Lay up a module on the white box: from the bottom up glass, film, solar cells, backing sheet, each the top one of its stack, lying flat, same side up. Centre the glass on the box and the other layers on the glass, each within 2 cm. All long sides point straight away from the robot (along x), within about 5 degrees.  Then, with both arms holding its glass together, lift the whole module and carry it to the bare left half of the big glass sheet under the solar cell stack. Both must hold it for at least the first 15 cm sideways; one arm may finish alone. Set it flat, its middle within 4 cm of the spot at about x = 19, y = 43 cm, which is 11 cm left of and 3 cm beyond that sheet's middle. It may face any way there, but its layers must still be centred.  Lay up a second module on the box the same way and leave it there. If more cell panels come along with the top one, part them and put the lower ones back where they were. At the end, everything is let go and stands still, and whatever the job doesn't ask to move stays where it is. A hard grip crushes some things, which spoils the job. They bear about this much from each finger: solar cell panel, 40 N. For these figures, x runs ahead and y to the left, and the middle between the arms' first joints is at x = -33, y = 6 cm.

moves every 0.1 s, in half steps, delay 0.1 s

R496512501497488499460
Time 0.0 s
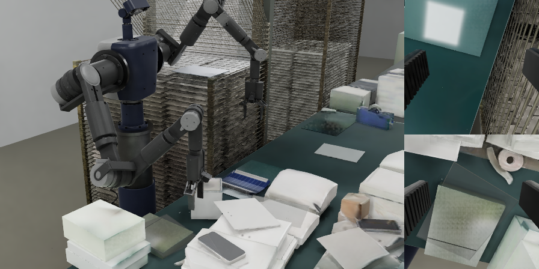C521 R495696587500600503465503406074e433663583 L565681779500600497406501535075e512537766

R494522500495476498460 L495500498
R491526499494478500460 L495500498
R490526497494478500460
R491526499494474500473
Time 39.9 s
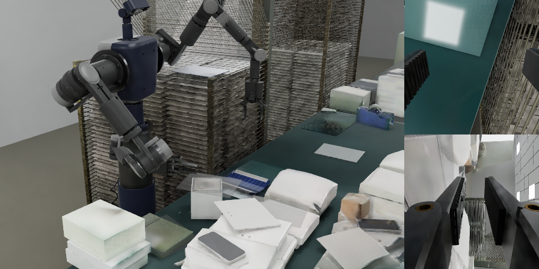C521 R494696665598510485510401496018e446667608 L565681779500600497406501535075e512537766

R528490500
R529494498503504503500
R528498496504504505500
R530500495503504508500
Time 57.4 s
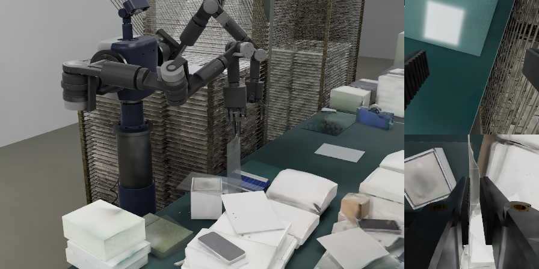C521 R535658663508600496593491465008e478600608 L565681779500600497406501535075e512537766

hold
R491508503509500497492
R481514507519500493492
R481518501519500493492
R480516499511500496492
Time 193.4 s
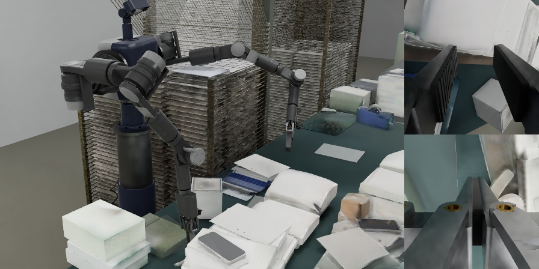C521 R490735585510599486562483423000e450584563 L597691708482571432482430431032e545592786

R500506500
R500506500
R500504500
hold
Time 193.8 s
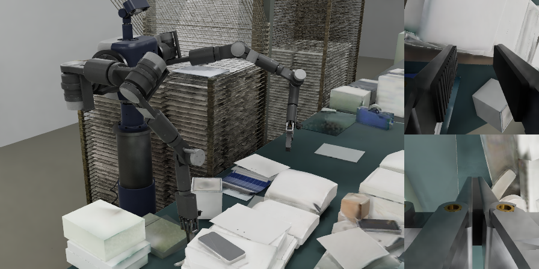C521 R490736585510599486562483423000e450584563 L597691708482571432482430431032e545592786

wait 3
R494500507
R487500511
R482500515
R481500518
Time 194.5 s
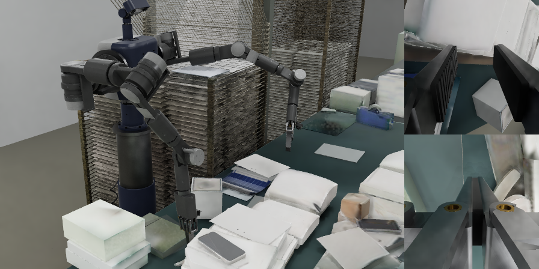C521 R489737586510598486561483423000e450584564 L597691708482571432482430431032e545592786

R479500518
R479500518
R477500519
R477500519
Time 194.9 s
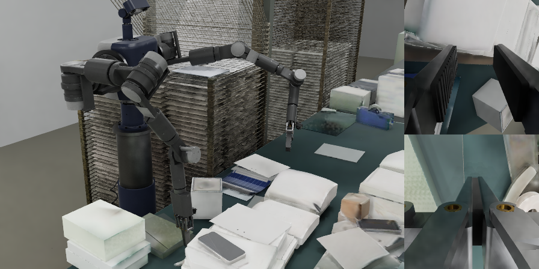C521 R485737590511598486561482423000e451584564 L597691708482571432482430431032e545592786

R479500518
R479500518
R479500518
R477500519
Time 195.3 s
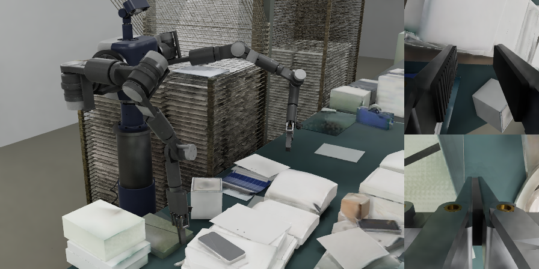C521 R481736593511598485561482423000e452584565 L597691708482571432482430431032e545592786

R486502514
R487502511
R482500515
R480500516
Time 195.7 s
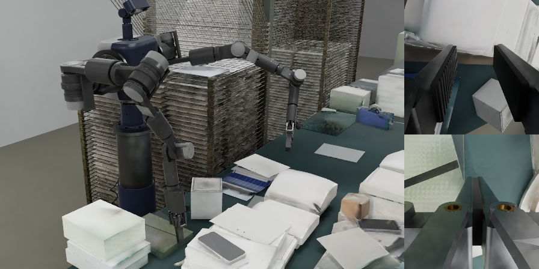C521 R480736594511598485561481423000e452584565 L597691708482571432482430431032e545592786

R488496509
R492490503
R495462504
R498438505
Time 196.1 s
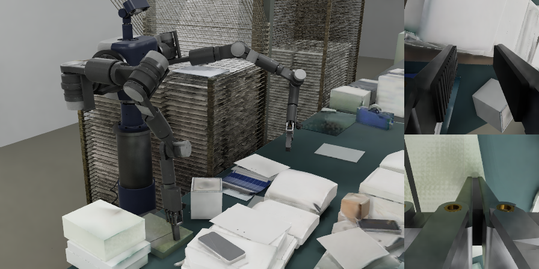C521 R476735598510599486562483423000e452583566 L597691708482571432482430431032e545592786

R503456501e494456507
R504486499e501480508
R500498496
hold
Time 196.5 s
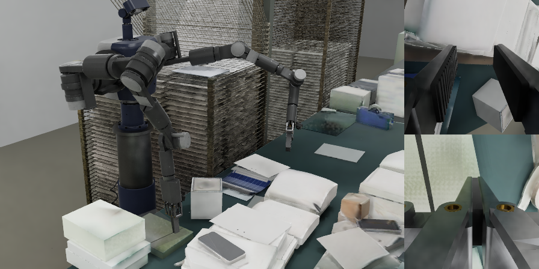C521 R476728598510598486561482423000e451576566 L597691708482571432482430431032e545592786

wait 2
R509502507495502498500
R520502514488502496500
R523502521486498497500
R524502523486496497500
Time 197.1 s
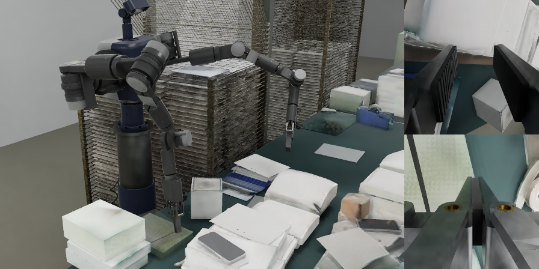C521 R478728599512597480559477423000e455578570 L597691708482571432482430431032e545592786

R523504521486498497500
R523504521485498495519
R523504521485496495519
R522504524485496495517
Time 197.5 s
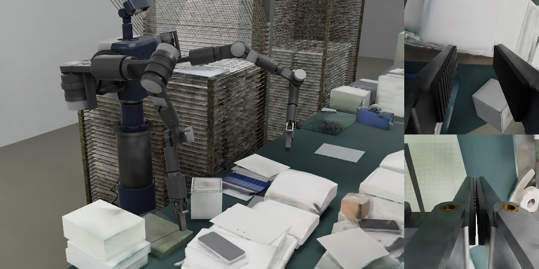C521 R482728601515594470559468426001e463581579 L597691708482571432482430431032e545592786

R522504524485496495500
R517504522490496495500e532514557
R515504522487496494505e533518560
R517502522482494492505
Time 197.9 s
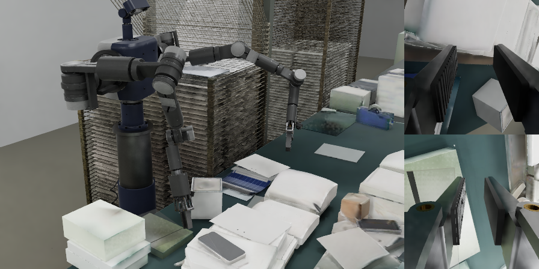C521 R487729606520590460559457432018e472586592 L597691708482571432482430431032e545592786

R517506530482492492500
R511506524487494494500
R505506526488492490500e514552538
R504504528482488485500e513570540
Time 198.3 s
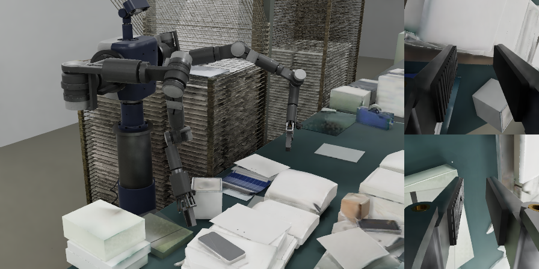C521 R491729609528582450558444440020e477593604 L597691708482571432482430431032e545592786

R495508532485490488500
R487508535490490489500
R486504531489488487500e500574528
R482504532489486487500e492584518
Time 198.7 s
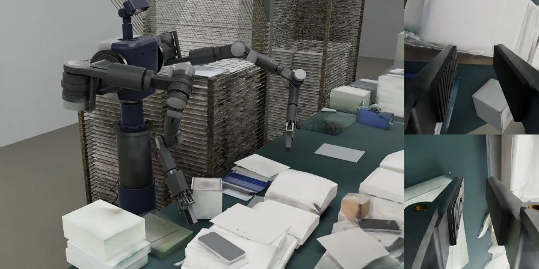C521 R491729614540572444554432451020e479605613 L597691708482571432482430431032e545592786

R477510525493492492500
R479506523493492494500
R481502524495492491500e485566506
R478502527494492489500e477576496
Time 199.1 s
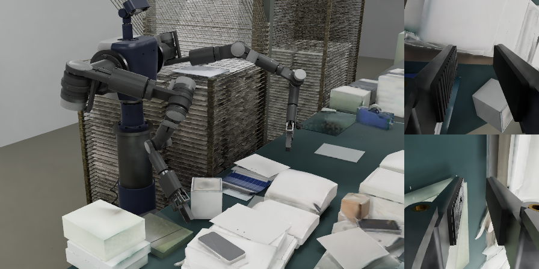C521 R488729618548566442552425459020e478617617 L597691708482571432482430431032e545592786

R468508523495494491500
R472506523495492491500
R485504516499494496500e480546492
R485504516499494496500e476550481
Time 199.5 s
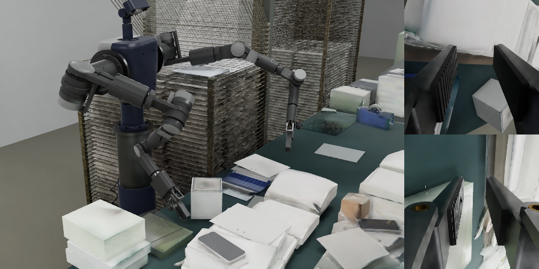C521 R484728622557558442548419466020e475630620 L597691708482571432482430431032e545592786

R476502511497498492500
R472504521497496492500
R475502524497494492500e476552509
R477502524497492492500e470554500
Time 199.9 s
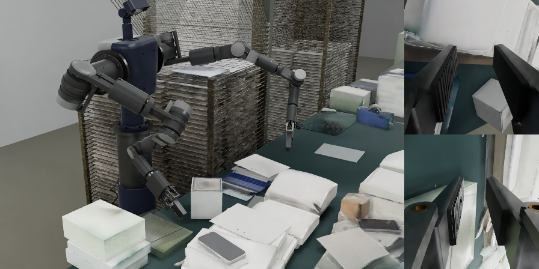C521 R481728627563553444544416470020e470640620 L597691708482571432482430431032e545592786

R472504521498494494500
R475504518498496494500
R477502519498496494500e472542504
R488502513e472536487 Le499500498
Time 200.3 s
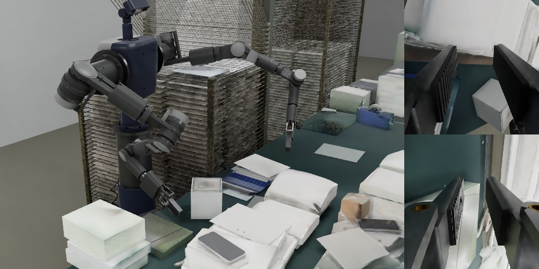C521 R477728631569549446541413473020e466649622 L597691708482571432482430431032e545592786

R490506502e480522480 Le499500498
R487500505499500498500
R488500507e481522494 Le500500500
R493502505e481520484 Le500500500
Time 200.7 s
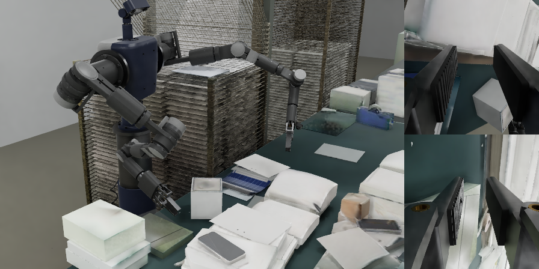C521 R475728632570547446539412474020e462654621 L597691708482571432482430431032e545592786

R497502497e482516479 Le500500500
Re485514482 Le500500500
R489502504499498496500
R489502506e480520499 Le500500500
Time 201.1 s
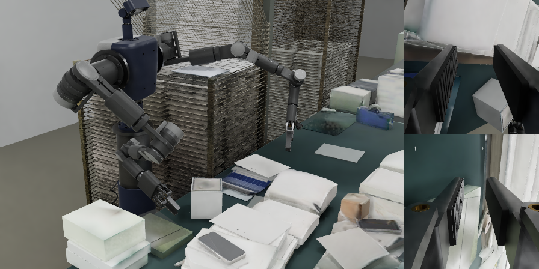C521 R475728633570546446539411475020e458657618 L597691708482571432482430431032e545592786

R494502507e477520485 Le500500500
Re480516480 Le500500500
R489500506499500498500
R491498505e479518495 Le500500500
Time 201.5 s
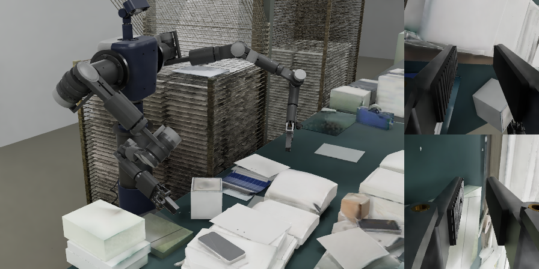C521 R473728634572545447538411475020e454661617 L597691708482571432482430431032e545592786

R495500504e477518485 Le500500500
R490500508499498498500
R491500505e480518497 Le500500500
R495500504e477518489 Le500500500
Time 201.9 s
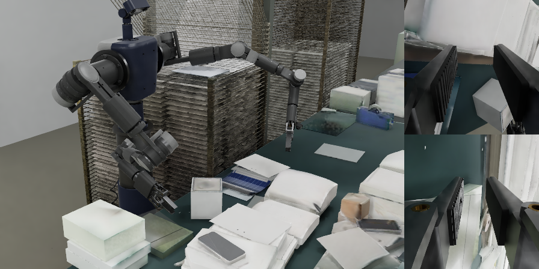C521 R472728636573544448537410476020e451664616 L597691708482571432482430431032e545592786

R489500506499500496500
R489500504e478518499 Le500500500
R495500504e477516489 Le500500500
R489498506499500498500
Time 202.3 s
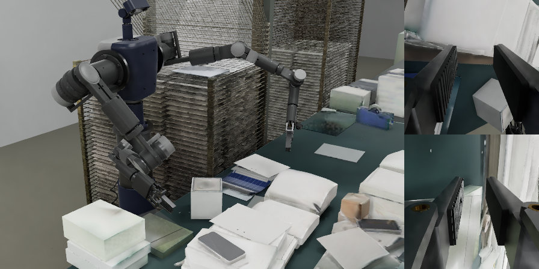C521 R471728637574542448535409477020e447667616 L597691708482571432482430431032e545592786

R489500504e478516498 Le500500500
R489500510497498497500
R494498507e480514499 Le500500500
Re478512487 Le500500500
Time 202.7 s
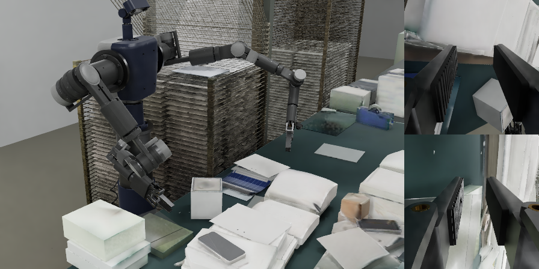C521 R469727639576540448534408478020e444670616 L597691708482571432482430431032e545592786

R489498504499500498500
R489500504e478514498 Le500500500
R486500509499498496500
R481498511498498494500
